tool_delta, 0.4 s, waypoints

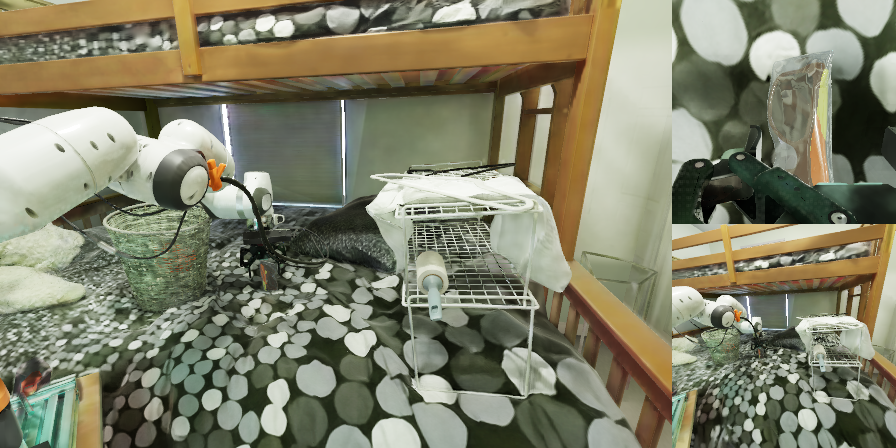R -254 492 1031, -1 100 -4, -97 -2 -26, 88. Camera 533, -1 30 96, 100 4 0

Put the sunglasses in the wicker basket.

R493493518502497499500
